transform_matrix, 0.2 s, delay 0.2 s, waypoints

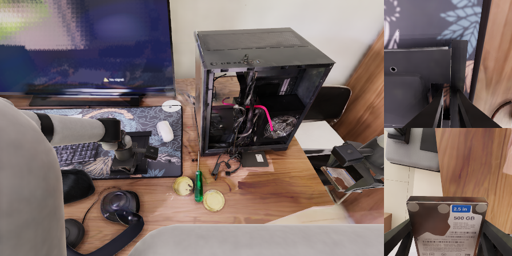R 327 -335 158, -6 34 -94, 99 17 -1, 69. L 442 283 18, -4 1 -100, -100 -6 4, 15. Base. Camera 64 60 616, 70 0 -71, 0 -100 0
right matrix: -0.159 0.985 -0.064 0.327 0.925 0.171 0.338 -0.335 0.344 -0.006 -0.939 0.158; gripper: 0.069
left matrix: 0.057 -0.997 -0.043 0.442 -0.998 -0.058 0.012 0.283 -0.015 0.042 -0.999 0.018; gripper: 0.015
base: 0.000 0.000 0.000

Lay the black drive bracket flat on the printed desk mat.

right matrix: -0.154 0.986 -0.069 0.327 0.926 0.169 0.336 -0.335 0.343 -0.012 -0.939 0.158; gripper: 0.058
left matrix: 0.056 -0.997 -0.044 0.443 -0.998 -0.057 0.012 0.283 -0.015 0.043 -0.999 0.018; gripper: 0.016
